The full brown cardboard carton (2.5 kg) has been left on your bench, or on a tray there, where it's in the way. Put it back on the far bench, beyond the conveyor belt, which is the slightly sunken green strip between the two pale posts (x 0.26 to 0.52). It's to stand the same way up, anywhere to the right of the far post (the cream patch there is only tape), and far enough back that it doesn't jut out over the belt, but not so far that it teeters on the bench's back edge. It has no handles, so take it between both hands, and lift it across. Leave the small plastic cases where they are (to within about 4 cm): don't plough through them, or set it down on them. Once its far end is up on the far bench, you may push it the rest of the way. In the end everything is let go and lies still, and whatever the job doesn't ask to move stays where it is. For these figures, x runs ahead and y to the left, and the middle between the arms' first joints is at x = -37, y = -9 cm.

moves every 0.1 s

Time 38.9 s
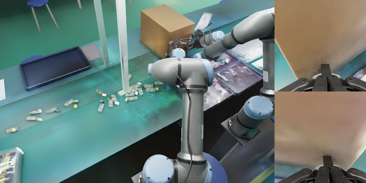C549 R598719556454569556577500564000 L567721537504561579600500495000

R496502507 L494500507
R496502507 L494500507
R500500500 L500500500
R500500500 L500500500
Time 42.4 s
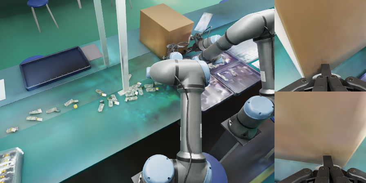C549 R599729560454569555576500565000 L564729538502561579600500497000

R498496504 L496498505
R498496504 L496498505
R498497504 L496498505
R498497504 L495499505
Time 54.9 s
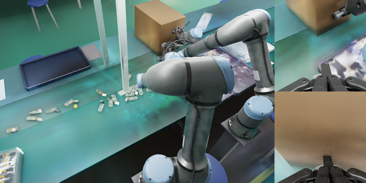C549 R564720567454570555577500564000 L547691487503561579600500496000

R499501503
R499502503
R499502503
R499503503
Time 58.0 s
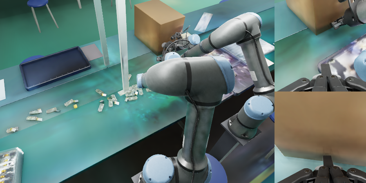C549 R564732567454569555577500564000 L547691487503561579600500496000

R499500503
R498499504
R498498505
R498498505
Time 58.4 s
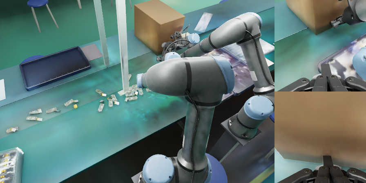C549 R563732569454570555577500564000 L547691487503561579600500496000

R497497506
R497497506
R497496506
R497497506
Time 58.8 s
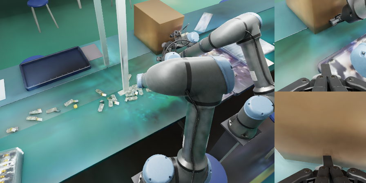C549 R562730570454570555577500564000 L547691487503561579600500496000

R497496507
R497496507
R498497506
R497497506
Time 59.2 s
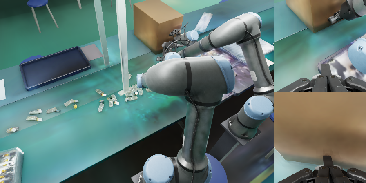C549 R561729572454570555577500564000 L547691487503561579600500496000

R497497506
R497496507
R498497506
R497496507
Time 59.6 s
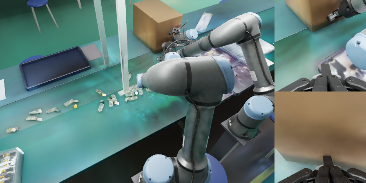C549 R560727574454570555577500564000 L547691487503561579600500496000

R497497506
R497496507
R498497506
R498497505
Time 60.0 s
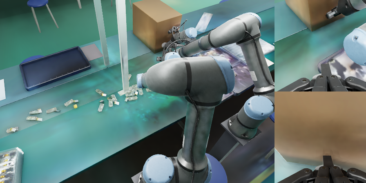C549 R559726576454570555577500564000 L547691487503561579600500496000

R498498504
R499499504
R499499504
R500500503
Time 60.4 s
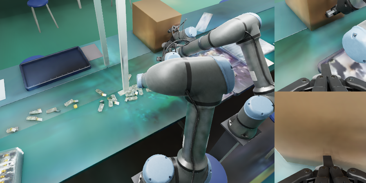C549 R558725577454570555577500564000 L547691487503561579600500496000

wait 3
R500500502
R499500503
R499499503
R499499503
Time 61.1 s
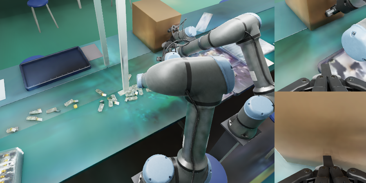C549 R558724578454570555577500564000 L547691487503561579600500496000

R499499504
R498498505
R498497506
R498497505
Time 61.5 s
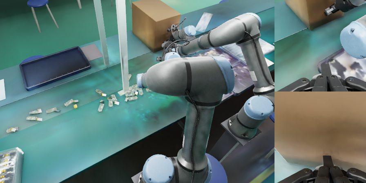C549 R557723579454570555577500564000 L547691487503561579600500496000

R498497506
R497497506
R497496507
R497496506
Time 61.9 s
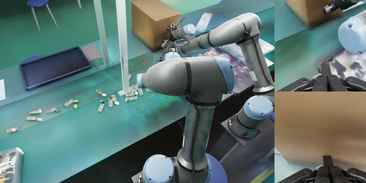C549 R556722580454570555577500564000 L547691487503561579600500496000

R500500500
R500500500
R503505495
hold
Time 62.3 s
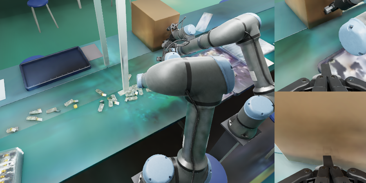C549 R556722580454570555577500564000 L547691487503561579600500496000

hold
hold
R502504498
R503508496
R506518497
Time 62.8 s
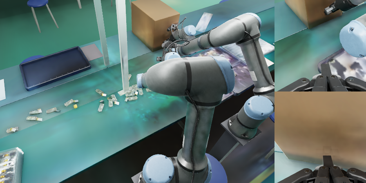C549 R557723579454569555577500564000 L547691487503561579600500496000

R508526501
R509528503
R507524503
R503516504
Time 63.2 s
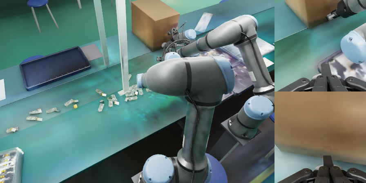C549 R559732580454569555577500564000 L547691487503561579600500496000

R500513504
R499507504
R499503503
R499500503
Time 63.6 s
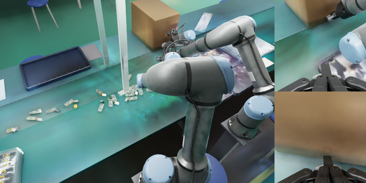C549 R559733581454569555577500564000 L547691487503561579600500496000

R499500503
R499500503
R499501503
R499501504
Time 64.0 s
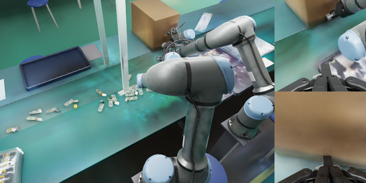C549 R558732582454569555577500564000 L547691487503561579600500496000

R499500504
R499499504
R498498505
R497497506
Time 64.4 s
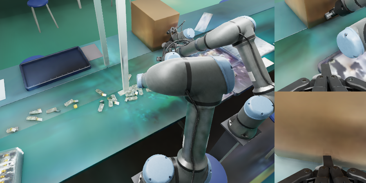C549 R557731584454570555577500564000 L547691487503561579600500496000

R497497506
R498498506
R498497506
R497497506
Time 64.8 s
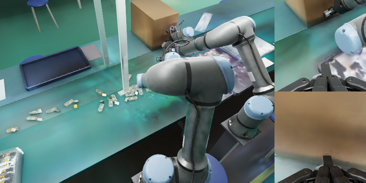C549 R557730586454570555577500564000 L547691487503561579600500496000

R497497506
R497497506
R500500500
R500500500
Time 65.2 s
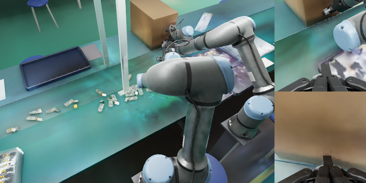C549 R556729586454570555577500564000 L547691487503561579600500496000

R503503495
R499498501
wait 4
R500499501
R499499502
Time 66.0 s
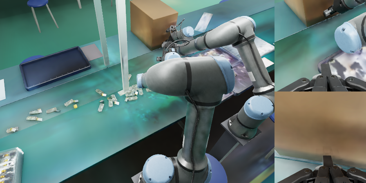C549 R556729586454570555577500564000 L547691487503561579600500496000

R499498502
R499498502
R499499502
R498498504
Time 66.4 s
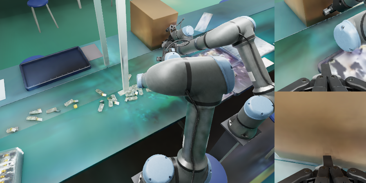C549 R556728587454569555577500564000 L547691487503561579600500496000

R498498504
R498499504
R498499504
R500500500
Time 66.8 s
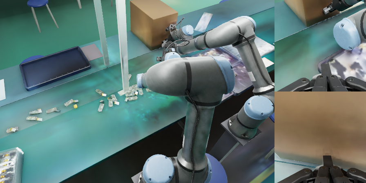C549 R555727588454570555577500564000 L547691487503561579600500496000

R500500500
R503503496
hold
hold
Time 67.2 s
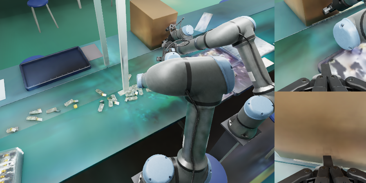C549 R556728587454570555577500564000 L547691487503561579600500496000

hold
R502498496
R504497492
R510493483500500500540 L500500500500500500540
R515490477500500500540 L500500500500500500540
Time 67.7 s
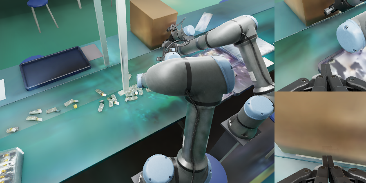C549 R558726583454570555577500564009 L547691487503561579600500496007

R521482474500500500540 L500500500500500500540
R525476474500500500540 L500500500500500500540
R530469473500500500540 L500500500500500500540
R533466471500500500540 L500500500500500500540
